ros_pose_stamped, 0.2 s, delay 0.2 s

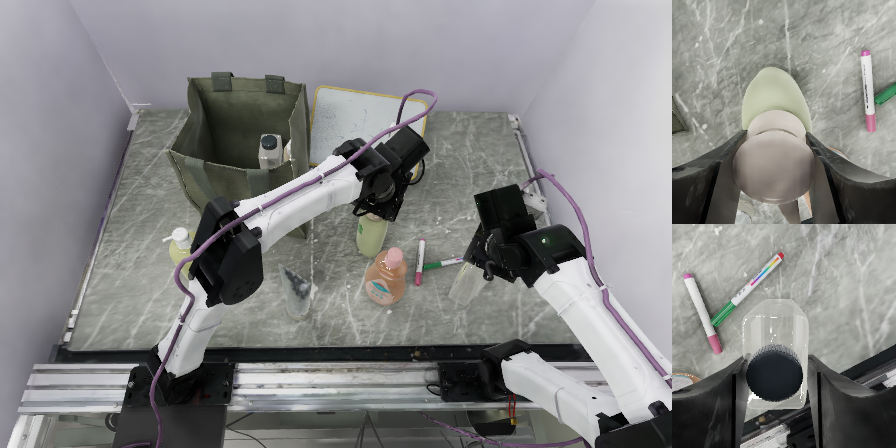R 209 -293 158, 51 -29 -81, -49 -87 0, 44. L 330 -84 149, 45 -22 -87, -45 -89 0, 45. Camera -126 34 852, 51 -4 -86, -1 -100 4
right_pose: {position: {x: 0.2090, y: -0.2930, z: 0.1577}, orientation: {x: 0.921, y: -0.241, z: 0.297, w: 0.078}}
right_gripper: {position: 0.0444}
left_pose: {position: {x: 0.3305, y: -0.0842, z: 0.1490}, orientation: {x: 0.940, y: -0.223, z: 0.252, w: 0.060}}
left_gripper: {position: 0.0454}

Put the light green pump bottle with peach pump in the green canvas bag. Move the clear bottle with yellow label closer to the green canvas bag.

right_pose: {position: {x: 0.2112, y: -0.2929, z: 0.1658}, orientation: {x: 0.918, y: -0.245, z: 0.301, w: 0.079}}
right_gripper: {position: 0.0000}
left_pose: {position: {x: 0.3333, y: -0.0836, z: 0.1719}, orientation: {x: 0.938, y: -0.217, z: 0.263, w: 0.065}}
left_gripper: {position: 0.0000}
